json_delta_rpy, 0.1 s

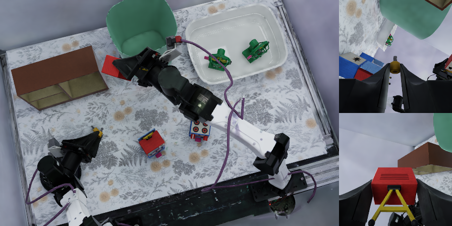R 451 104 402, 87 46 -19, 4 -43 -90, 76. L 329 271 156, 76 -58 -29, 45 14 88, 17. Camera 57 88 1387, 22 -6 -97, -27 -96 0

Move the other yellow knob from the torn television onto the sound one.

{"right": {"position": {"x": 10.8, "y": -5.8, "z": 1.0}, "rotation": {"roll": -2.3, "pitch": -2.2, "yaw": 0.4}, "grip": 0.38}, "left": {"grip": 0.00}}
